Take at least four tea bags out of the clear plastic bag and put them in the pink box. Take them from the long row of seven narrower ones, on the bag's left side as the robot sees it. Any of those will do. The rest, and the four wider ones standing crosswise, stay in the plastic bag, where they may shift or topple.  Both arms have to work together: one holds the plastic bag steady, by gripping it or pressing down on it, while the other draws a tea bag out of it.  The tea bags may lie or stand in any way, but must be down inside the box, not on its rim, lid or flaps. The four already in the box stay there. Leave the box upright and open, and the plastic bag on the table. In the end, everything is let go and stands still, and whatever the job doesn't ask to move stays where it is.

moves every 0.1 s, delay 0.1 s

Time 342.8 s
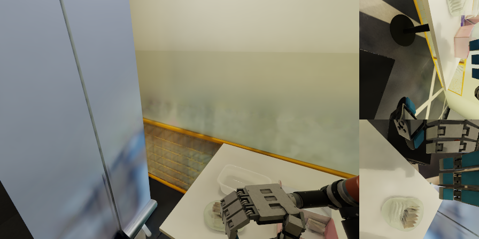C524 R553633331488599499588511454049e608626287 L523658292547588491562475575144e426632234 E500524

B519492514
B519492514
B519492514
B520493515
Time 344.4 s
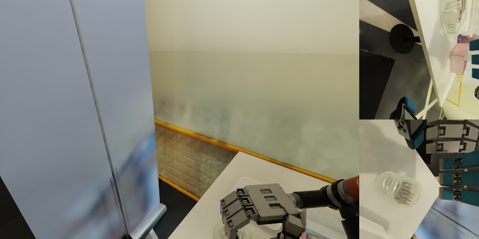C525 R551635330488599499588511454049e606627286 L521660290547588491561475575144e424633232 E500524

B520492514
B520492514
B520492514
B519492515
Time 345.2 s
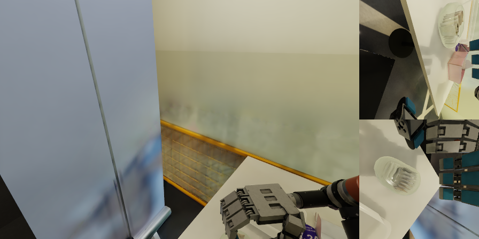C524 R549638330488599499588511454049e604630286 L519663291547588491561475575144e422636232 E500524

B519493515
B519493514
B519493514
B515494511
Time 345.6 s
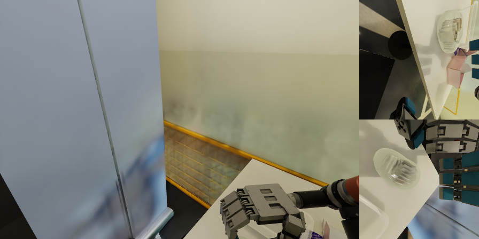C524 R554635332488599499588511454049e609627288 L523660293547588491562475575144e426633235 E500524

B511496507
B506498504
hold
hold
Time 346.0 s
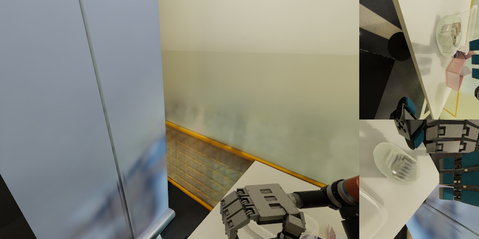C524 R552636329488599499588511454049e607628286 L522660290547588491561475575144e424634232 E499526

hold
hold
E240644
E240644
E285599
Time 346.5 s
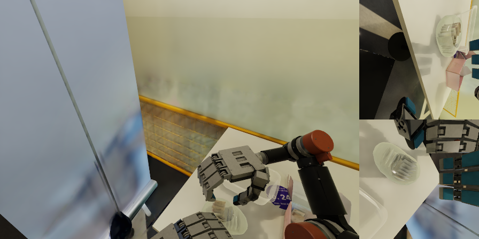C533 R539635333488599497594511468049e600627298 L515660289547588498549475583144e427633217 E486536

E355528
E427502
E482501
hold
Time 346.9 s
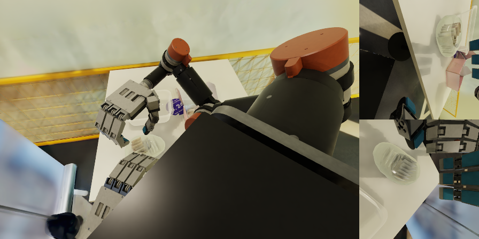C553 R457627334493599490591511540049e525619349 L468652286536588531480475595144e453625173 E448553

hold
R500504499 L499504502
R499508499499499500500 L499508505500499500500
R498514498 L499513508501498500500
R497518498499498500500e506500507 L500517510501497500500e485501508
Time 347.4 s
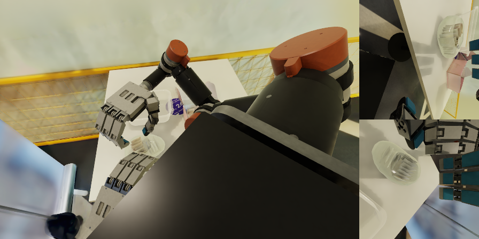C553 R456630333493599489591511541049e525620349 L468655287535588532479474594144e451626175 E448553

R496523496498497499500e505498510 L499515509
R496528497498497499500 L500513506500499499500
R496524497499497500500 L499511504
R497520497499498499500 L500510501
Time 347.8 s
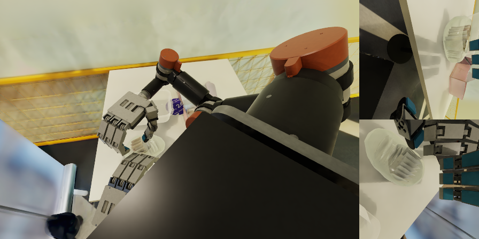C553 R454641332493599487589512544049e526619352 L468662290535588533476474593144e446626179 E448553

R498515498 L500509500
R499510498499499500500 L500509499
R499504499e502496507 L500508497
Re503497507 L499506496e491503497
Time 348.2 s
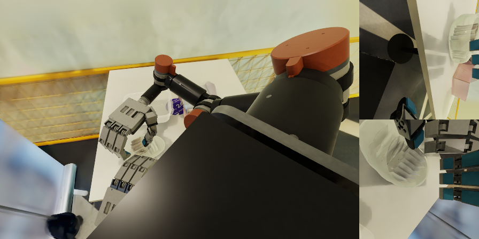C553 R453646331493599485588513546049e525618353 L468666290535587534476474593144e443625181 E448553

L499506495e491503496
L501507494
L500507495
L499506496
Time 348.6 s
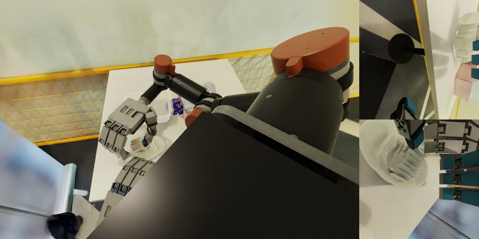C553 R453646331494599485588512546049e526617354 L468668288535587534476474593145e440626180 E448553

L500504497
L500501499
hold
hold
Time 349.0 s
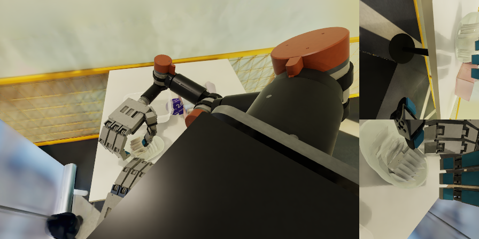C553 R453646331494599485588512546049e526617354 L467670287535587534476474593145e440626180 E448553

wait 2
R499501501503501501500
R497503502505501502500
R495505502508503504500
R493506504511504506500
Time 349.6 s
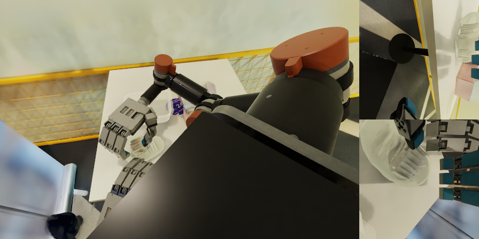C553 R453647332492599489588512545049e526618353 L467669287535587534476474593145e440626180 E448553

R493507503512504506500
R492506503512504505500
R495505502509503504500e512505500
R497503502506502503500e513504504
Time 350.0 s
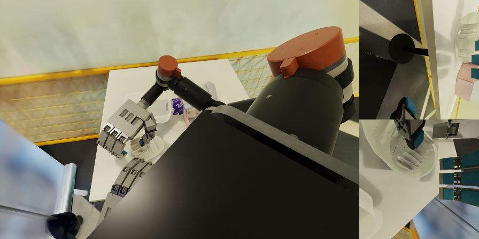C553 R449650334483598510590512541049e530622349 L467669287535587534476474593145e440626180 E448553

R500503502503501501500
hold
hold
hold
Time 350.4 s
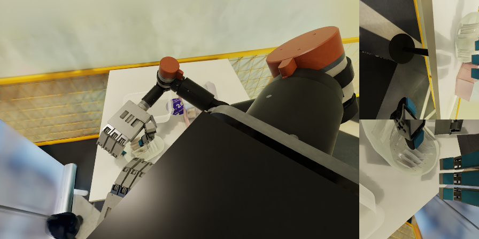C553 R448651334481597514591512540049e533623350 L467669287535587534476474593145e440626180 E448553

hold
hold
R499501500
R499502500
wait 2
R498500498
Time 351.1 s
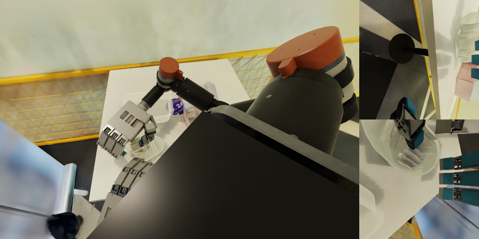C553 R448652334481597514591512540049e533623350 L467669287535587534476474593145e440626180 E448553

R495500497
R493499496e501498505
R493499495e501497506
R495501497
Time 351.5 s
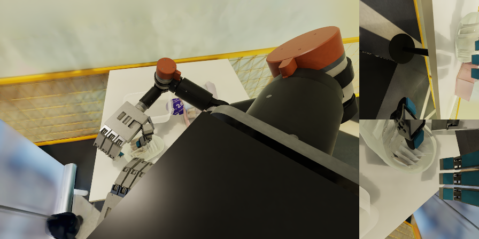C553 R446651333481597514591512540049e532622350 L467669287535587534476474593145e440626180 E448553

R494500497
R496500498
hold
R500497500
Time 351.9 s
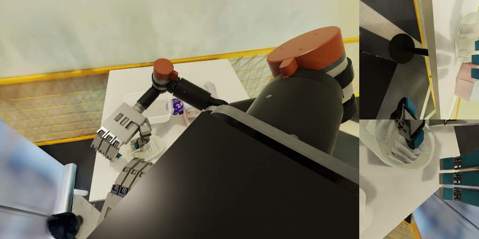C553 R444652332481597514591512540049e531621351 L467669287535587534476474593145e440626180 E448553

R500495500
R500497500
Re505500504
Re505500504
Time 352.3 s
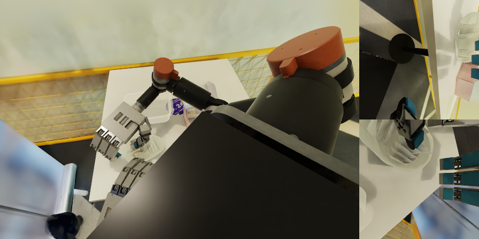C553 R444650332481597514591512540049e531621351 L467669287535587534476474593145e440626180 E448553

hold
hold
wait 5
R503499499499501500500
R506499499497502500500
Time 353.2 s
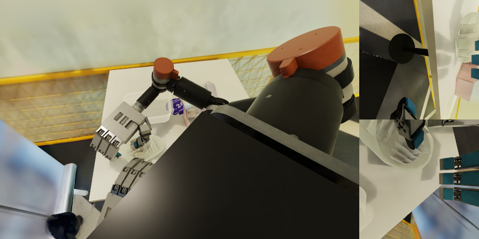C553 R444650332481597514591512540049e532621352 L467669287535587534476474593145e440626180 E448553

R510500499495502499500
R514500499493503498500
R512500500494503498500
R510500500495502499500e513504504
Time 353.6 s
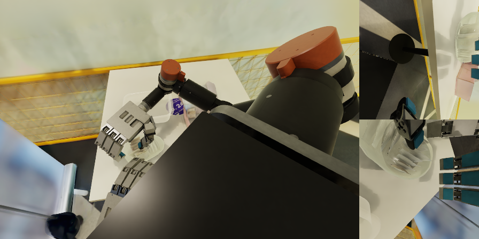C553 R449650331483598506593513535049e537624351 L467670287535587534476474593145e440626180 E448553

R505503500e509501505
R502507501
R501503500
hold
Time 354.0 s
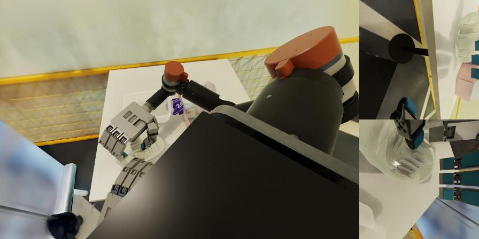C553 R451651331484599503593514534049e540625352 L467670287535587534476474593145e440626180 E448553

R497499499
R495499498
R494500498
R493500498
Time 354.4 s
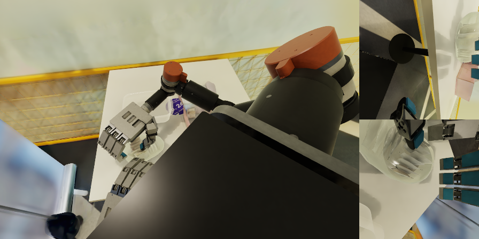C553 R449651331484599503593514533049e539625352 L467670287535587534476474593145e440626180 E448553

R493499499
R493499500
R493499500
R493499500e496494507
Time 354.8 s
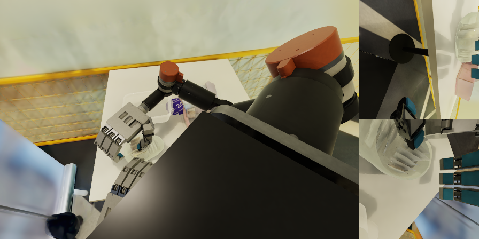C553 R446651330484599503593514533049e536623352 L467670287535587534476474593145e440626180 E448553

R496499500e498495507
hold
hold
hold
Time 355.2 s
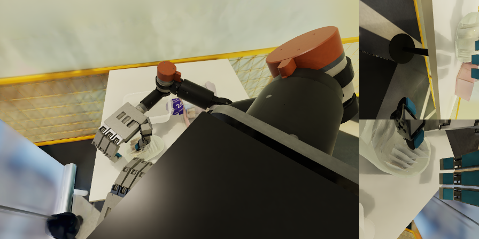C553 R445651330484599503593514534049e536622353 L467670287535587534476474593145e440626180 E448553

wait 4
R500501500
hold
hold
hold
R498500502
R497500503
R496500502
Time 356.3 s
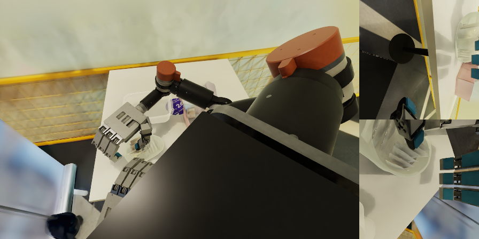C553 R445652331484599503593514533049e535622354 L467670287535587534476474593145e440626180 E448553

R495500502
R497500501
hold
hold
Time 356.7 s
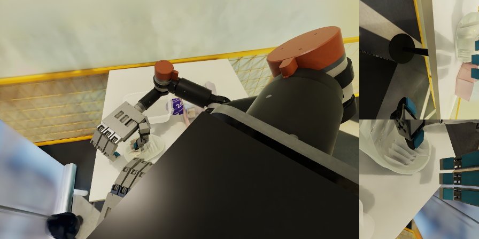C553 R443652332484599503593514533049e534621354 L467670287535587534476474593145e440626180 E448553

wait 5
R499500499
R498500498
hold
hold
R499498500
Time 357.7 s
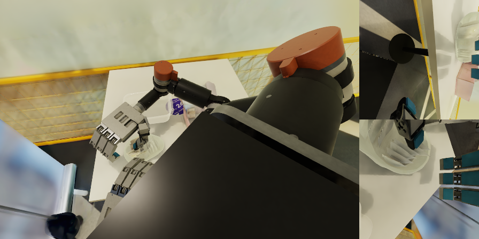C553 R443652331484599503593514534049e533621354 L467670287535587534476474593145e440626180 E448553

R499497500
R500496500
R501496500
R501498501
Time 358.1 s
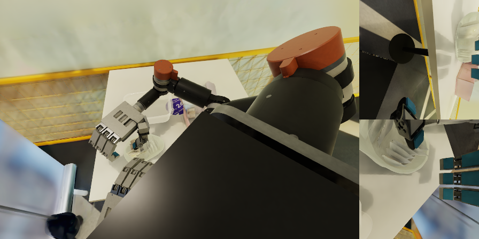C553 R443651331484599503593514534049e533621354 L467670287535587534476474593145e440626180 E448553

Re502498504
hold
hold
hold
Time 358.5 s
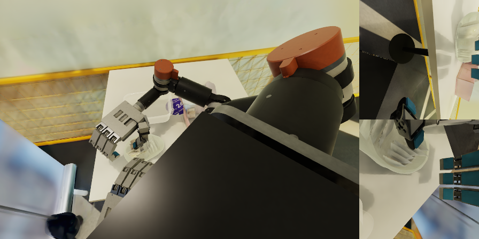C553 R443650331484599503593514534049e534620355 L467670287535587534476474593145e440626180 E448553

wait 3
R503500500497500498500
R507501500494501497500
R510502501490501496500
R514504501487501495500
